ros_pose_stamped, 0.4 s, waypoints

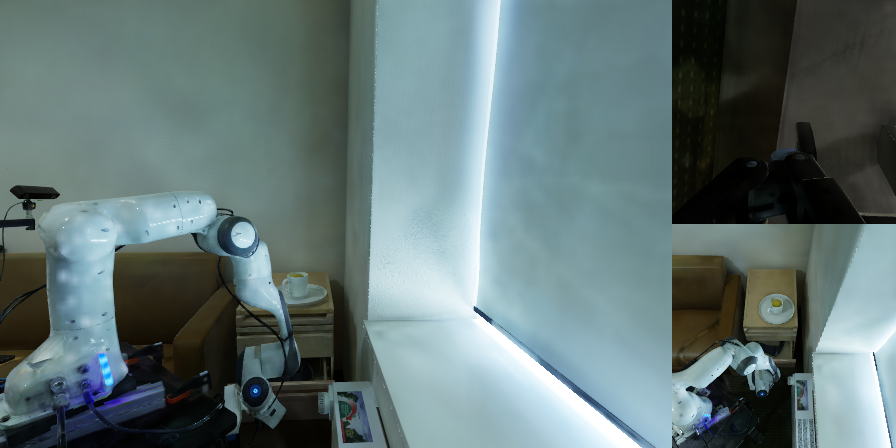R 467 15 68, 49 56 -67, 43 52 74, 40. Camera -210 -839 844, 79 60 -13, 61 -79 -1
pose: {position: {x: 0.4672, y: 0.0154, z: 0.0680}, orientation: {x: 0.314, y: 0.859, z: 0.377, w: 0.145}}
gripper: {position: 0.0398}

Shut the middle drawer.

pose: {position: {x: 0.5552, y: 0.0851, z: 0.0608}, orientation: {x: 0.359, y: 0.828, z: 0.397, w: 0.168}}
gripper: {position: 0.0395}
